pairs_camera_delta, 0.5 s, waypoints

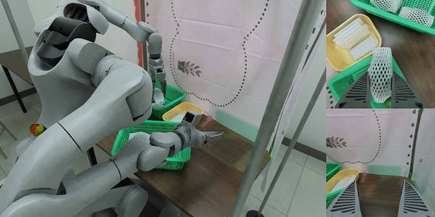R 184 82 874, 59 -10 80, 77 37 -52, 119. L -29 -75 1213, 4 79 61, -97 19 -18, 62. Camera 782, 0 -83 -56

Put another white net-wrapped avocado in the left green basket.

L: position x=+43 y=-40 z=+123 rotation rx=-0.5 ry=-5.7 rz=-9.5 grip=-4
